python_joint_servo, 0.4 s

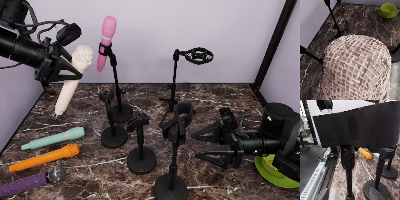R joints 37 53 22 23 -56 -5, 148 -132 236, 0 100 -7, 100 -1 -4, 55. L joints -24 82 104 -68 30 37, 283 184 368, 34 -69 -63, -93 -34 -12, 34. Camera -171 -21 648, 77 2 -64, 2 -100 -1
right.servo_j([0.649, 0.934, 0.385, 0.410, -0.969, -0.083])
right.gripper.move(0.055)
left.servo_j([-0.415, 1.439, 1.820, -1.188, 0.517, 0.649])
left.gripper.move(0.034)

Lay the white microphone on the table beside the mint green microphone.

right.servo_j([0.677, 0.857, 0.437, 0.340, -0.910, -0.060])
right.gripper.move(0.056)
left.servo_j([-0.302, 1.565, 1.813, -1.324, 0.518, 0.827])
left.gripper.move(0.000)
